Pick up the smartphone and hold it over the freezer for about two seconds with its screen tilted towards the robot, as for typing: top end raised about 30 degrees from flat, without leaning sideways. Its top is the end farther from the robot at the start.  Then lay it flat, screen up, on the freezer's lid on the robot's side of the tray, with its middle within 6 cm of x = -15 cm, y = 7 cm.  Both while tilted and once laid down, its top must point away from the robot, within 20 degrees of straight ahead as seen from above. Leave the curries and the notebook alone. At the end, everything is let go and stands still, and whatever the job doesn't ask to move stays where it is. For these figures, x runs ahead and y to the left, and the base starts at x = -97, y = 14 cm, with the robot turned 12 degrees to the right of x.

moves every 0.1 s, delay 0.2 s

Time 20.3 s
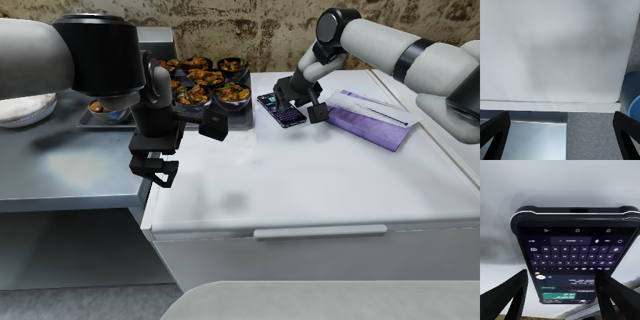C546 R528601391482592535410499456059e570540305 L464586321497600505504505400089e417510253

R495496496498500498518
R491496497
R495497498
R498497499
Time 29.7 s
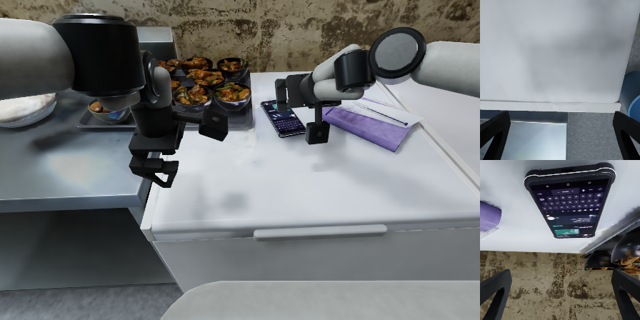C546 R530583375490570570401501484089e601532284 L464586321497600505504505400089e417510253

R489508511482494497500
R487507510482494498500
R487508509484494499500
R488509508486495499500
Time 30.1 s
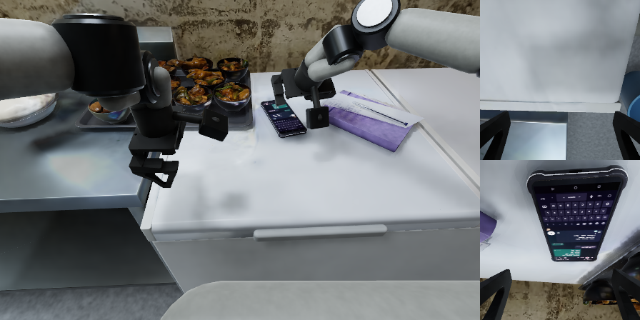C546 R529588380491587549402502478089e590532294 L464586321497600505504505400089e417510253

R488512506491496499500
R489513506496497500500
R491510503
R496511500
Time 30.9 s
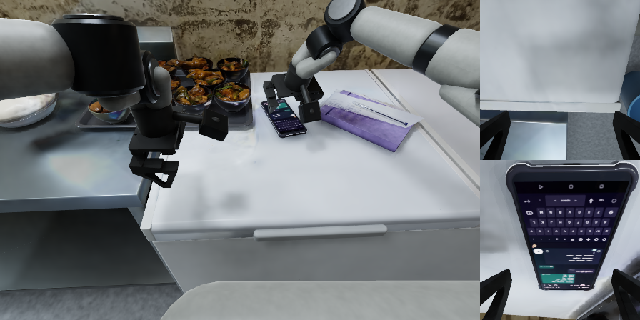C546 R526597385491594533404501473089e575536303 L464586321497600505504505400089e417510253

R497499499
R497499499
hold
hold
hold
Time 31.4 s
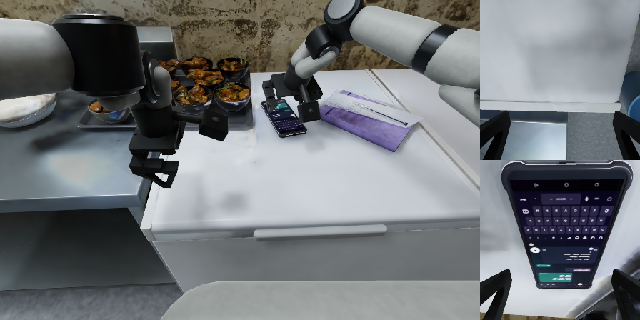C546 R525596385490594533404500472089e575536303 L464586321497600505504505400089e417510253

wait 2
R498501501
R496503502
R497507501
R498510500
R500512500
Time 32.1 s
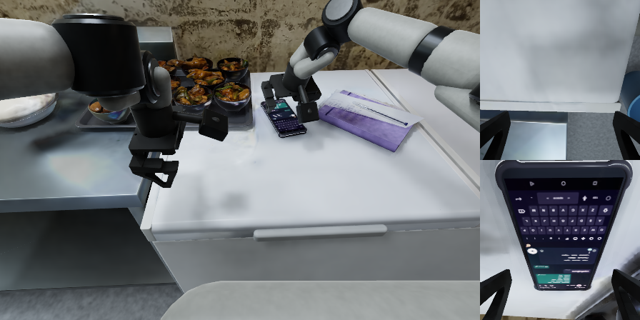C546 R525597385490594533404500472089e574537303 L464586321497600505504505400089e417510253

R499511500
R498509501
R498506501
R498504500
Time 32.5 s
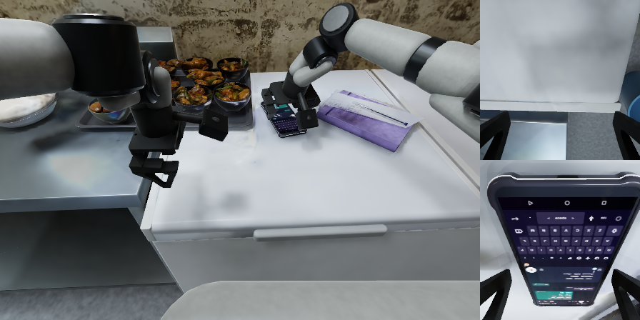C546 R525602385491594532404500472089e574539304 L464586321497600505504505400089e417510253

R499503500
hold
hold
hold
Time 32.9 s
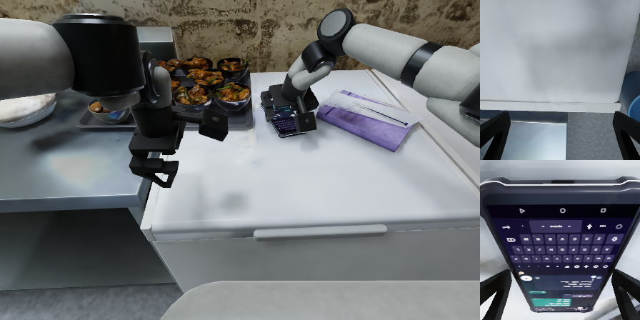C546 R525604385490594532404499472089e574540304 L464586321497600505504505400089e417510253

hold
hold
hold
hold
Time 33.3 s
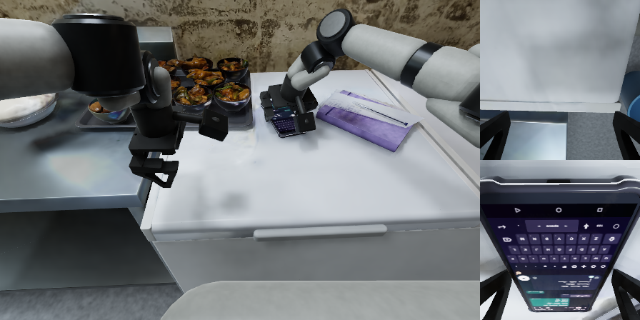C546 R524604385490594532404499472089e574540304 L464586321497600505504505400089e417510253

hold
R500499501500499500471
R500499501500500500471
R500499500499500500484
R501499500499500500486
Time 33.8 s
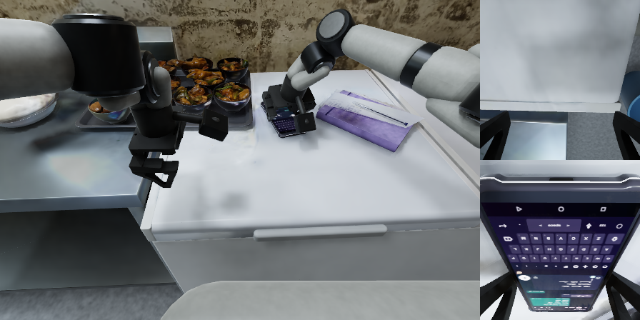C546 R524604385490594533404500472077e574540304 L464586321497600505504505400089e417510253

R501499500500500500486
R501499499500500500486
hold
R499498500
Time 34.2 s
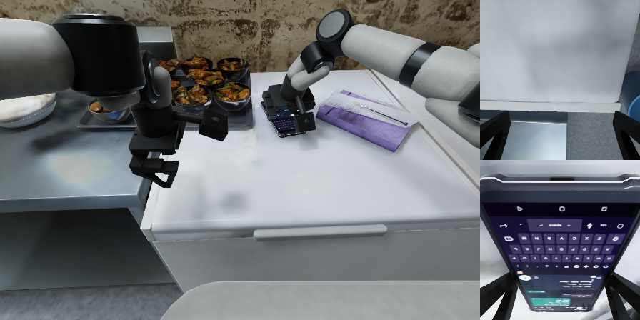C546 R524604385490594533404500472075e573540304 L464586321497600505504505400089e417510253

R499495500
R500492500
R500487499
R501482501
R503484503
R503491503
R503495502
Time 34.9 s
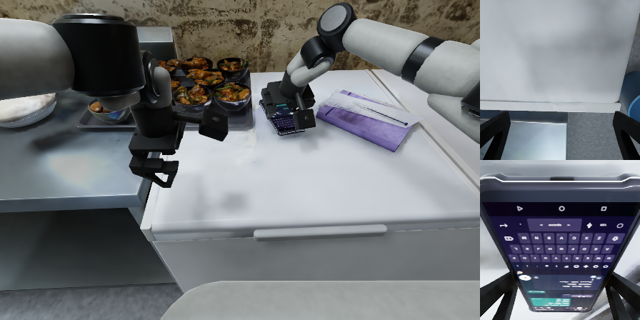C546 R523601384489594532404498471075e573539304 L464586321497600505504505400089e417510253

R503496502
R502496502
R502496502
R501496502
R501496502
R501497501
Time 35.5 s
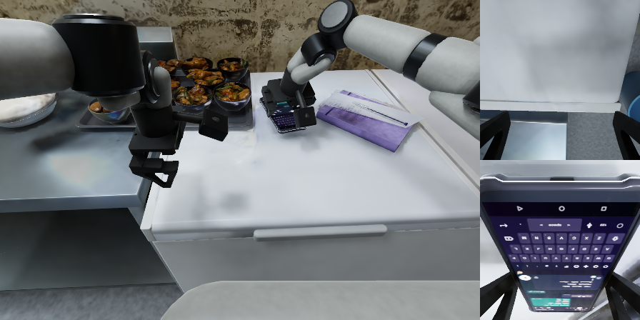C546 R524600384489594532404499471075e573538304 L464586321497600505504505400089e417510253

R501498501
hold
hold
hold
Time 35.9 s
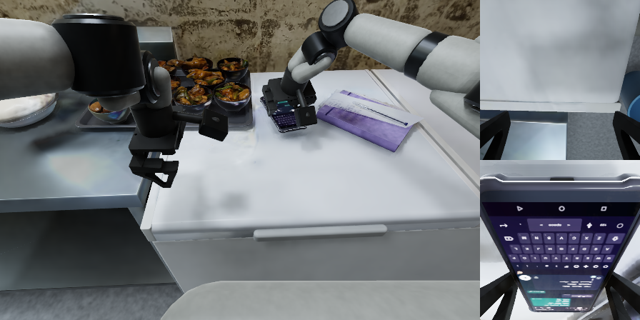C546 R524599385490594532404499471075e574538304 L464586321497600505504505400089e417510253

R499496500
R500493500
R500487499503501501490
R501483498505502501490
R502482496509503501490
R502483495511503502490
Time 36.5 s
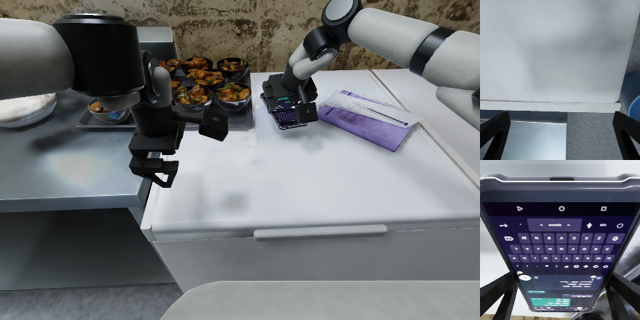C546 R524596384489593534404499472075e576536303 L464586321497600505504505400089e417510253

R504485491512504502490
R507487491513505502490
R506491488513504503490
R506494487513505503490
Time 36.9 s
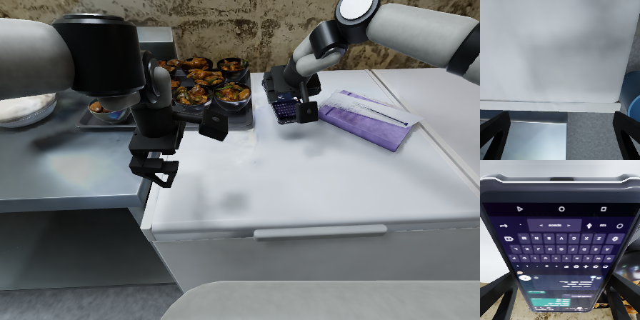C546 R523588383488587548403500476075e585534298 L464586321497600505504505400089e417510253

R508497485512505502490
R507495484512505502490
R506496485511504502490e520506482
R505497485509503502490e516507484
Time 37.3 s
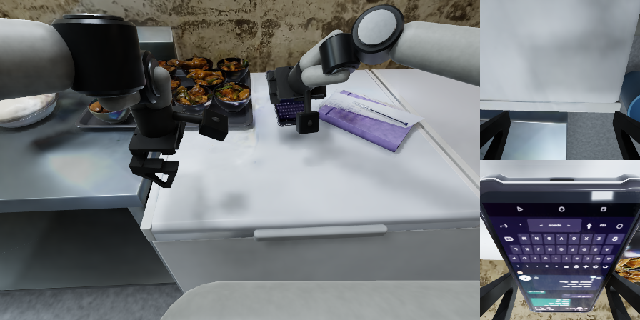C546 R524582377488574567402500482075e597533289 L464586321497600505504505400089e417510253

R504500488505502501490
R503501492503502500490
R501501496
R500503497
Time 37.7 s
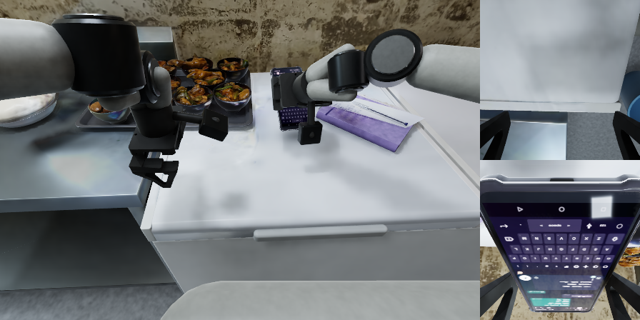C546 R526580372489565575401500486075e603534283 L464586321497600505504505400089e417510253

R500504498
R500503499
R499503499
R499503498
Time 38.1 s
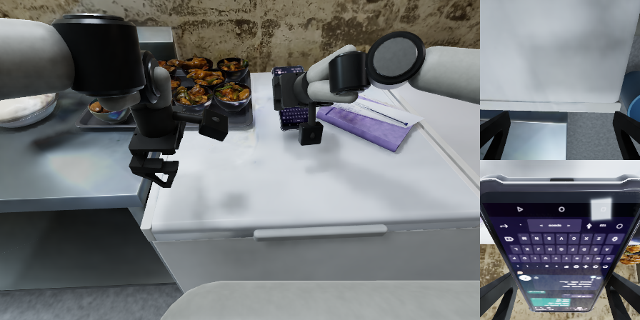C546 R526580372490565576401500486075e603534282 L464586321497600505504505400089e417510253

R499502499
hold
hold
hold
hold
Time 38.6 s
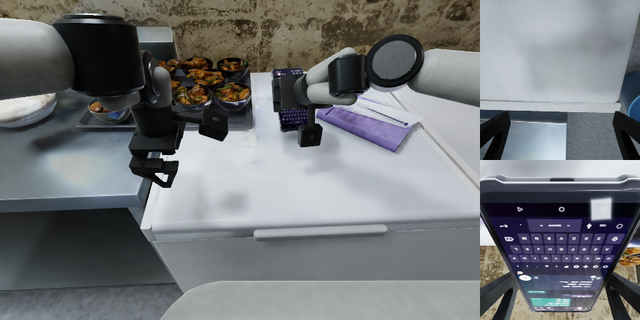C546 R526581371489565575401500486075e603534282 L464586321497600505504505400089e417510253

hold
hold
hold
hold
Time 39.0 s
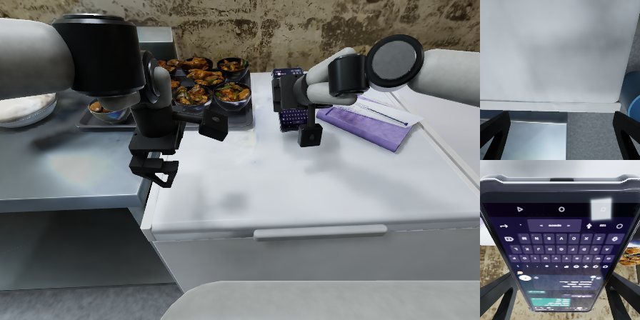C546 R526581371489565575401500486075e603534282 L464586321497600505504505400089e417510253

hold
hold
hold
hold
